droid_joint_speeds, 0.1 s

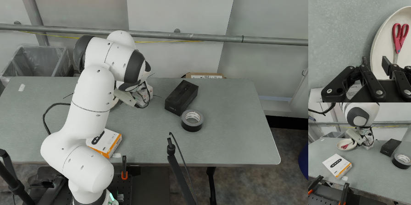R joints -34 34 23 -122 40 152 -28, 579 -45 58, 19 46 -87, 34 80 49, 34. Camera -421 -234 1116, 68 -1 -73, -1 -100 0

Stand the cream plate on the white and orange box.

[0.04, 0.12, 0.01, 0.06, 0.01, 0.08, 0.00, 0.59]
